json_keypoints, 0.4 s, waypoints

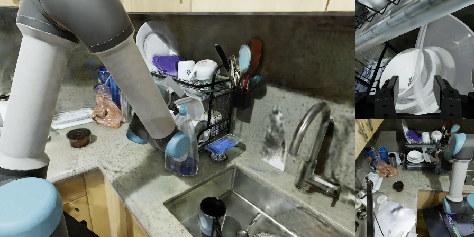R 586 270 223, 75 51 -43, 21 -79 -58, 40. Camera -8 -398 552, 63 66 -41, 73 -68 3
{"arm": {"points": [497.0, 208.0, 273.8, 580.2, 293.0, 240.0, 592.7, 246.1, 205.4]}}

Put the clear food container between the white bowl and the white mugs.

{"arm": {"points": [390.2, 207.5, 312.2, 469.7, 304.8, 279.4, 490.2, 220.5, 230.3]}}
